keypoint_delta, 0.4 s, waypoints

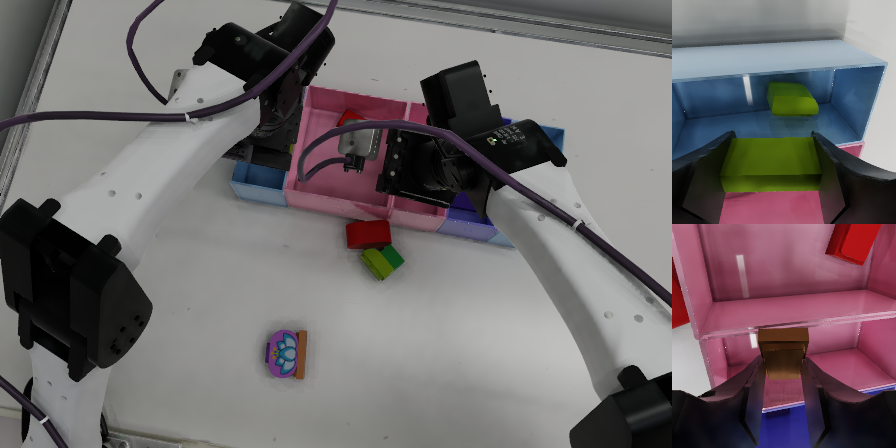R 117 669 240, -34 90 27, 20 -21 96, 31. L -77 666 303, -24 94 25, 18 -22 96, 63. Camera 746, 0 97 25, 100 0 0

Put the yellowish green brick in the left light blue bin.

R501522503506505483509501507 L499534499483494509476494484
